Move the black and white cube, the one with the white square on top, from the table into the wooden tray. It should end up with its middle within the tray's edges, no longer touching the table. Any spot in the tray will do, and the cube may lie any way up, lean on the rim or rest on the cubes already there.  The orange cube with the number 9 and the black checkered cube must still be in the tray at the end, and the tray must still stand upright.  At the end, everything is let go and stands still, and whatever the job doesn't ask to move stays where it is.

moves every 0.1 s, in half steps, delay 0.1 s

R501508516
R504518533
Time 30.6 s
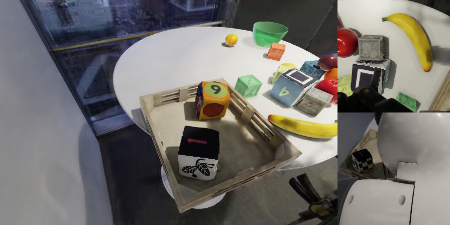C546 R596526314510599503425510435088e659437217

R507530561499504502500
R510540582498506504500
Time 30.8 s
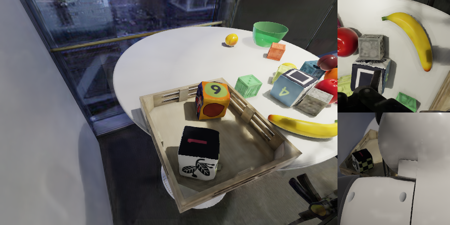C546 R596527316509599503425509435088e658437218

R512542592498506504500
R511544598497506505500
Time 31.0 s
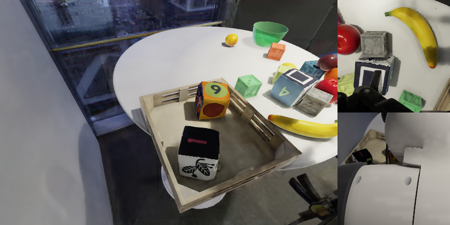C546 R597530320508600503423508437088e657436221

R508544599497506505500
R507544601497508505500
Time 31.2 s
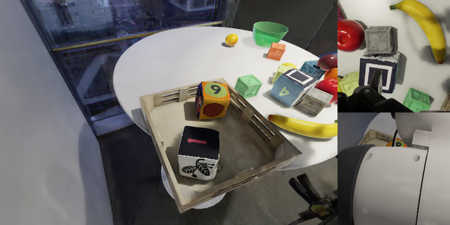C546 R598534326507600502422507438088e654435226

R503532581498506504500
R503540579498504504500
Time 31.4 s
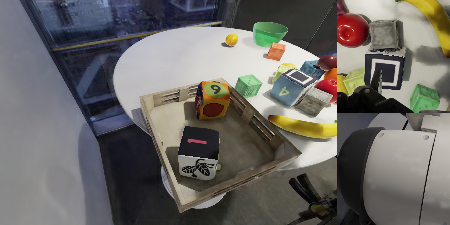C546 R599538333505600501420505441088e651434233

R501548578500504504500
R503556583499506506500
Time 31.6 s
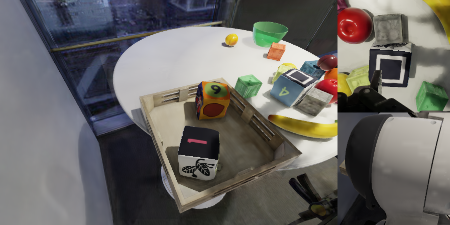C546 R599541337504600501419504441088e650433237

R505546569497506505500
R503556563497506505500
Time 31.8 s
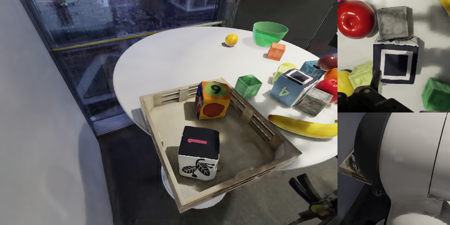C546 R599545341503600501418504443088e648433241

R499558557497506505500
R496560551498504508500
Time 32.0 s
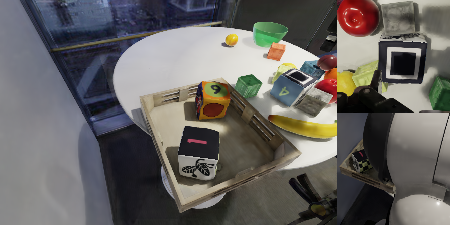C546 R600549345503600501417503444088e646434246

R495548542499504506500
R497542534499502506500
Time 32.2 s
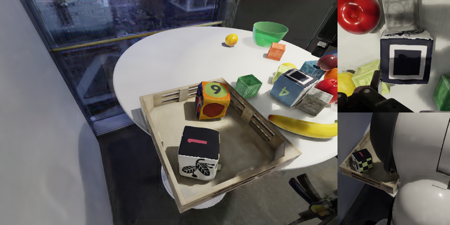C546 R600555348502600500416502446088e644435251

R498536528
R498530523
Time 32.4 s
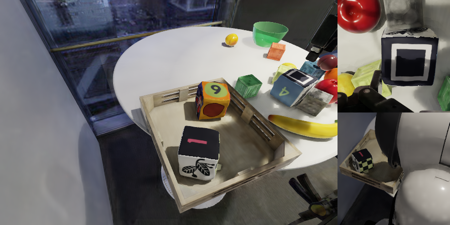C546 R600558349501600500416501446088e643435254

R499526521
R498522519
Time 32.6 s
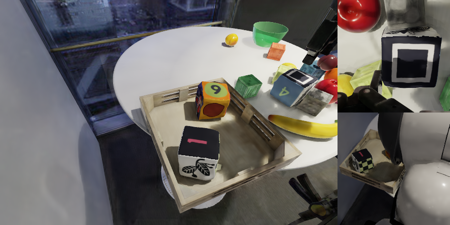C546 R600560349501600500416501446088e642435255

R498516519
R499516517
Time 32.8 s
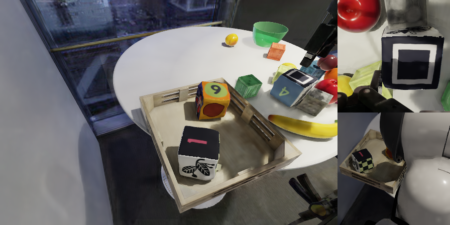C546 R600562350501600500416501446088e642436257

R499516515
R499516515
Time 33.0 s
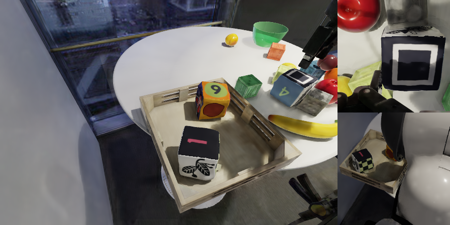C546 R600563350501600500416501446088e641436257

R500514513
R500510513
